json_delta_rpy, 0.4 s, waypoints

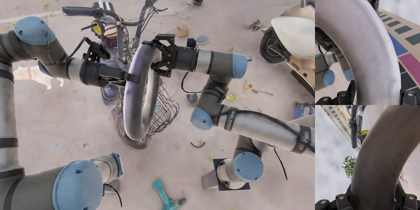R 322 38 1057, 28 96 -4, -34 7 -94, 68. L 201 52 1058, -28 -96 2, -37 12 92, 66. Camera -113 4 1463, 50 0 -87, -4 -100 -2

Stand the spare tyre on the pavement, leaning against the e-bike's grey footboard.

{"right": {"position": {"x": 0.0, "y": 0.0, "z": -0.1}, "rotation": {"roll": 0.1, "pitch": 0.0, "yaw": 0.0}, "grip": 1.00}, "left": {"grip": 0.30}}
